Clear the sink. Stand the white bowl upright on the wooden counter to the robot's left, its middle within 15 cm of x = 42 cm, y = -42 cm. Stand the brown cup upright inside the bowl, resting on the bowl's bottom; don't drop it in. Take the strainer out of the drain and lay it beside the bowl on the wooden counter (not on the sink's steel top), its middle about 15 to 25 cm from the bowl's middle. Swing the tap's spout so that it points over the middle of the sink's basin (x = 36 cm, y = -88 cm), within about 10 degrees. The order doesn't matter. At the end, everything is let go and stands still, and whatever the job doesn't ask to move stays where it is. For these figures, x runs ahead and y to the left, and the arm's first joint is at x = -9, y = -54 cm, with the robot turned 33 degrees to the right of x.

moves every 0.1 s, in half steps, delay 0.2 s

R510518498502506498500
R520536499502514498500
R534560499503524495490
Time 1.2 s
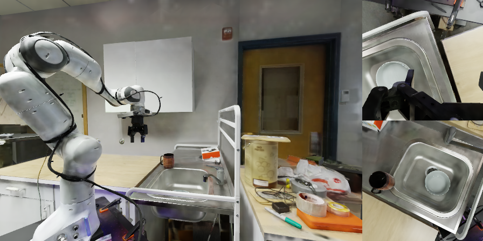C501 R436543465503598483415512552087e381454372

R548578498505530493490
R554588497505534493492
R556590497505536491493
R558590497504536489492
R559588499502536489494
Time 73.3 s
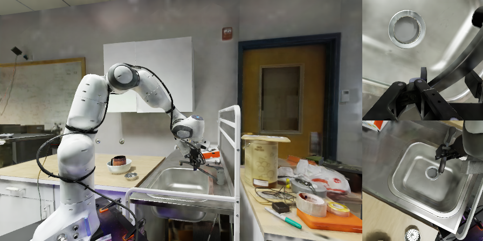C501 R521584482496592539464462585056e434460413

R518504525
R515502520
R514500512
R511498506
R509496503
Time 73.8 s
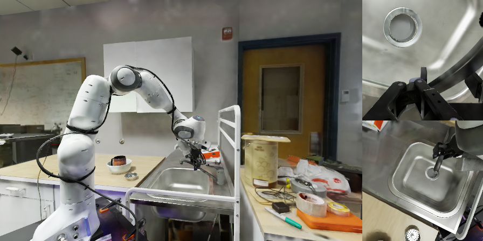C501 R522585485496592540466461585056e435461415

R506496501
R506496501
R508476487502500500514
R512458474502500500514
R513424453500500500524
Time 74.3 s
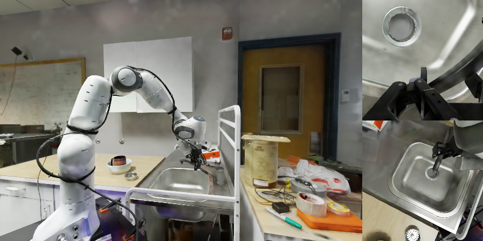C501 R522585485496591540466461585057e436461415

R506396434500500500515
R491400429498498502517
R481414430496498503510
R473450444494498503500
R469480456492498503500
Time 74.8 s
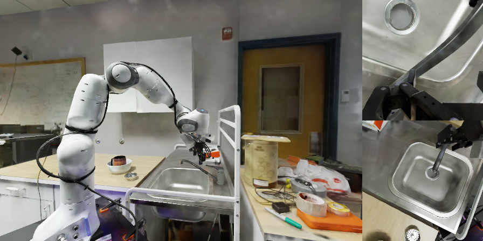C501 R528571482498590543466459584085e433459411

R468504465491498506500
R466512465491498506500
R468514467490498504500
R470512466490498504500
R473508470494498503500
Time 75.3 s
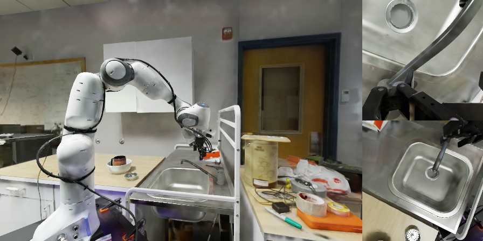C501 R528565479497590543466458584087e430457408

R480500479
R488494486
R495494493
R500496498
hold
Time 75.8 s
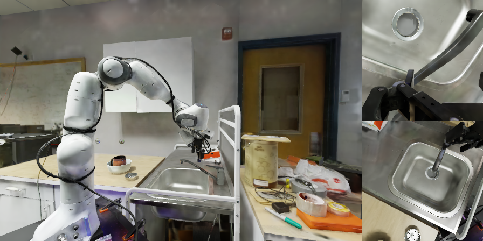C501 R524567475496591541466460585087e429456407

R503502504
R505504503
R505504503
R505504503
R505504503
R505504503
R505504503
R505504503
R505504503
R505502503
R505500503
R505498505
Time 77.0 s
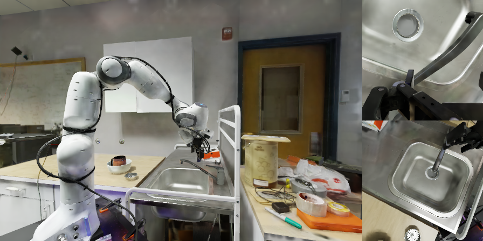C501 R524567475496591541466460585087e428456406

R505498505
R505498503
hold
hold
hold
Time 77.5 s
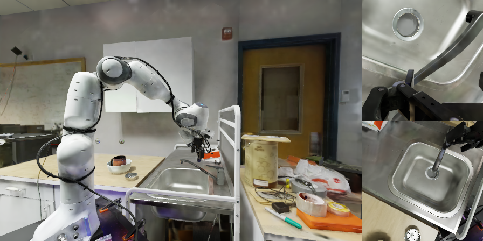C501 R524567475496591541466460585087e428456406

hold
hold
hold
hold
hold
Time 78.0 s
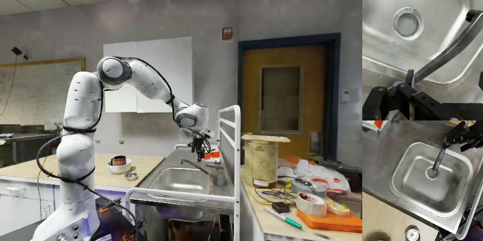C501 R525567475496591541466461585087e428456407

hold
hold
hold
hold
hold
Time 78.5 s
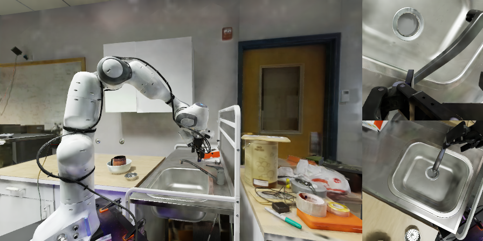C501 R525567475496591541466461585087e428456407

hold
hold
hold
hold
hold
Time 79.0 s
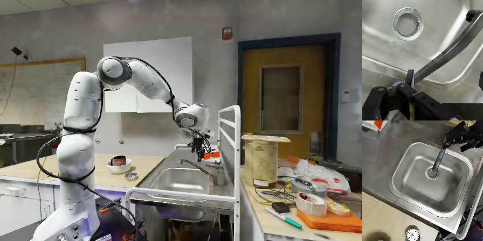C501 R525567475496591541466461585087e428456407

done
